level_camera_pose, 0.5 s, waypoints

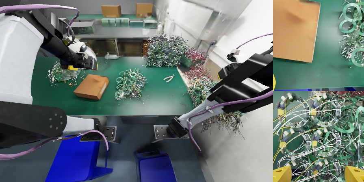R 498 286 318, 6 93 36, 100 -7 0, 52. L -275 255 348, 2 90 44, 100 -1 -1, 93. Camera 552, 1 80 61, 100 -1 0
R624571330506593536600493500052 L431564337502590544600499499093

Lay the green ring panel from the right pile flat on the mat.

R625571329503593537600496502052
